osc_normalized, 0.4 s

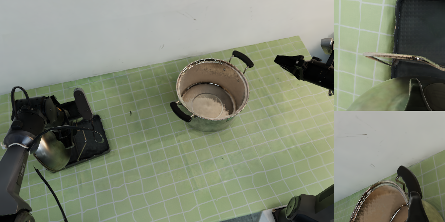R 412 -397 193, 80 49 -34, 8 -65 -75, 41. L 388 248 131, 27 -2 -96, -95 -18 -26, 36. Camera 22 52 831, 44 -11 -89, -24 -97 0

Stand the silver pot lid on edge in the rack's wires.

[0.000, 0.000, 0.000, 0.000, 0.000, 0.000, 0.17, -0.002, 0.003, -0.036, 0.000, 0.000, 0.000, 1.00]
